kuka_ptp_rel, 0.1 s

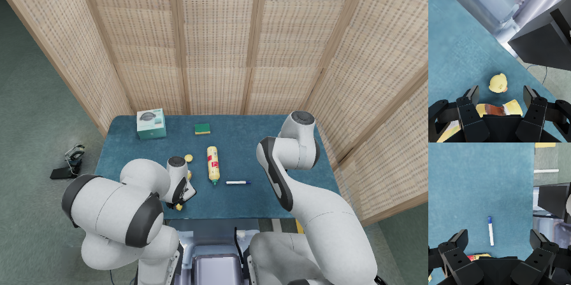R joints 0 -41 1 -153 0 113 45, 335 -245 320, 2 0 -100, -100 -1 -2, 85. L joints 0 -12 -18 -175 -7 152 77, 228 188 60, -20 7 -98, -72 67 19, 62. Camera -121 3 1163, 55 2 -84, 6 -100 1

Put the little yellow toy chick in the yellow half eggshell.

L: PTP_REL {A1 0.11, A2 0.64, A3 0.07, A4 -0.04, A5 0.44, A6 0.77, A7 -0.14}
L: GRIP(62.0)
